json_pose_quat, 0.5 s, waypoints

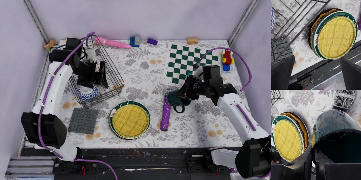R 289 -167 166, 49 53 -70, 4 -81 -59, 6. L 304 195 220, 24 -48 -85, -25 -87 42, 78. Camera -161 46 979, 50 -1 -87, -1 -100 1
{"right": {"position": [0.289, -0.167, 0.166], "rotation": [0.303, -0.919, 0.061, -0.246], "gripper": 0.006}, "left": {"position": [0.304, 0.195, 0.220], "rotation": [0.234, 0.956, -0.096, 0.149], "gripper": 0.078}}

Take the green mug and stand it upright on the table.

{"right": {"position": [0.261, -0.226, 0.126], "rotation": [0.093, -0.984, 0.025, -0.152], "gripper": 0.000}, "left": {"position": [0.345, 0.265, 0.176], "rotation": [0.065, 0.985, -0.087, 0.133]}}
